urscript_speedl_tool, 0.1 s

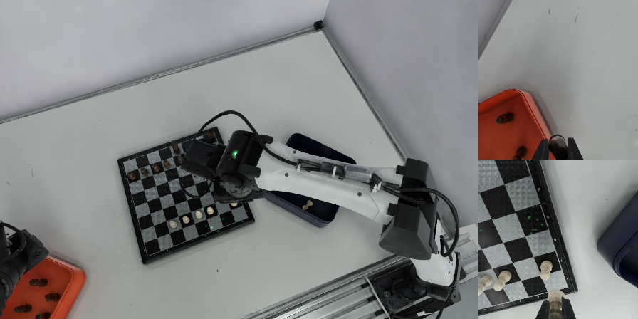R -1 666 202, 0 99 13, 100 -1 8, 10. L -437 638 81, -37 81 46, 76 -2 65, 14. Camera 771, 0 92 39, 100 0 0

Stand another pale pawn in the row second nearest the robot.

speedl(in_tool([-0.008, -0.026, 0.017, 0.02, -0.03, -0.15]), a=5) # right
rq_move(255) # right
speedl(in_tool([0.007, -0.088, 0.004, 0.09, 0.00, -0.14]), a=5) # left
rq_move(255) # left
